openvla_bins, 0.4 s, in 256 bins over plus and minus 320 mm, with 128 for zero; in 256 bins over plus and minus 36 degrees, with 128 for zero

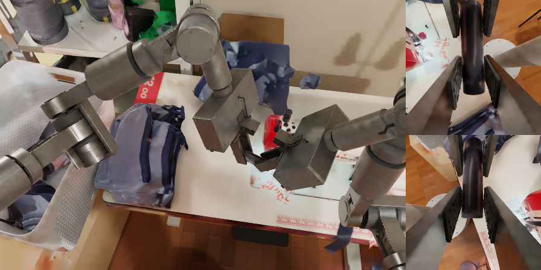R 135 58 712, -52 27 81, 50 -67 55, 23. L 93 43 731, 31 73 60, -50 67 -55, 23. Camera 930, 0 -52 -85

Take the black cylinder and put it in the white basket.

127 128 128 127 128 129 126 128 128 128 128 128 128 0
